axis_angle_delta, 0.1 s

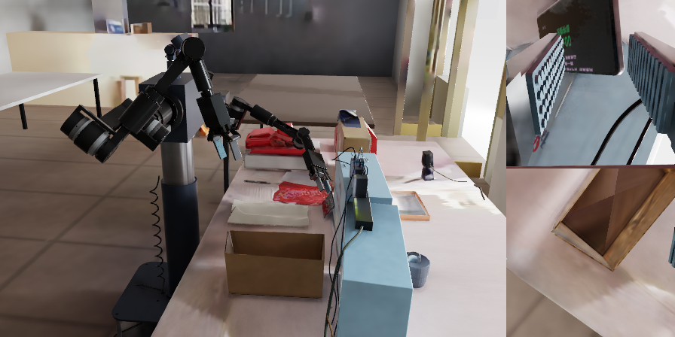R 310 -492 389, 32 -2 -95, 62 -75 23, 84. L 639 80 65, 29 -81 -52, 74 53 -41, 37. Camera 522 -1835 852, -10 93 -34, 99 11 0

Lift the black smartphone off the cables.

right position: 0.0 0.0 0.0
left position: 0.5 -0.7 -0.4; rotation: -0.69 -0.65 0.32 1.5; gripper: 3.9
